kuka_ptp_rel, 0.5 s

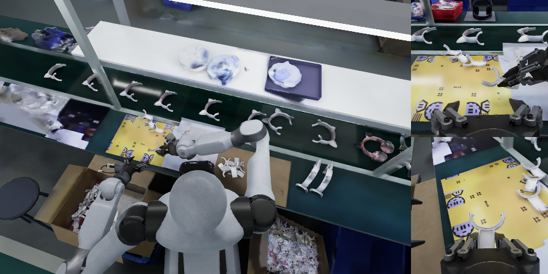R joints -156 -81 95 90 111 -11 22, 489 237 74, 38 61 -69, 78 -62 -11, 29. L joints 105 -44 -56 -128 -48 35 4, 413 315 119, 78 -25 -58, -29 -96 2, 90. Camera -168 -9 1271, 52 -3 -85, -5 -100 0

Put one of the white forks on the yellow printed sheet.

R: PTP_REL {A1 -4.14, A2 -7.00, A3 -2.24, A4 -9.88, A5 -7.27, A6 5.83, A7 -5.54}
R: GRIP(17.3)
